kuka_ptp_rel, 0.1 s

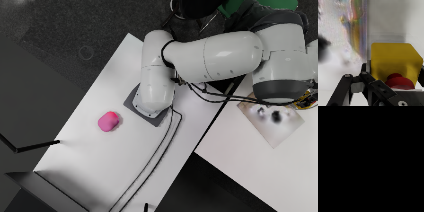R joints -58 48 -2 -90 -10 144 54, 634 355 28, 17 -5 -98, 29 96 0, 71. Camera 89 -130 954, -4 6 -100, 83 56 0

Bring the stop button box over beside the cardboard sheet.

PTP_REL {A1 0.30, A2 0.11, A3 -0.31, A4 -0.04, A5 0.38, A6 0.11, A7 -0.15}
GRIP(35.9)
